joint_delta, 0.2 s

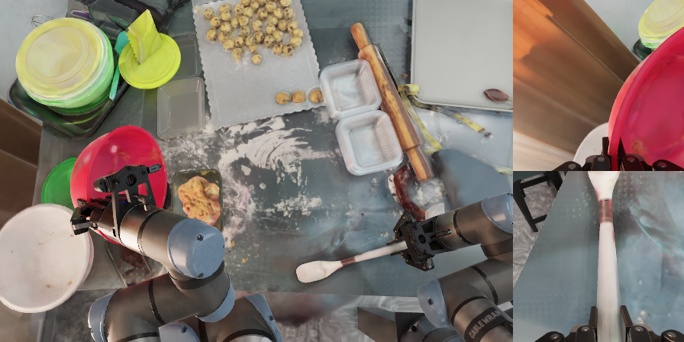R joints -68 -75 -156 -37 117 -85, 230 -199 42, -14 43 -89, 96 29 0, 22. L joints -69 -48 -147 -24 133 20, 272 438 345, 29 84 -46, 51 -54 -67, 7. Camera 145 55 1013, 28 9 -96, 3 -100 -8

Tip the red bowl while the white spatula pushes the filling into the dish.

R500501498500501500478 L500500500500500500493
